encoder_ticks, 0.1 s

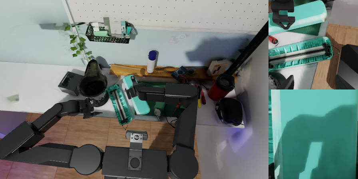R joints -88 12 101 -95 -105 -56 49, 485 23 116, 31 14 -94, 42 -91 0, 96. L joints 97 -88 -92 127 85 -34 -40, 284 222 267, 31 -69 -66, -95 -27 -16, 51. Camera -86 2 1149, 50 3 -86, 6 -100 0
1046,2180,3202,971,851,1407,2601,96,3153,1052,1002,3497,3011,1660,1591,51

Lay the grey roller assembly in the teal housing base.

1061,2166,3206,989,854,1411,2596,84,3163,1030,1011,3508,3034,1679,1586,52
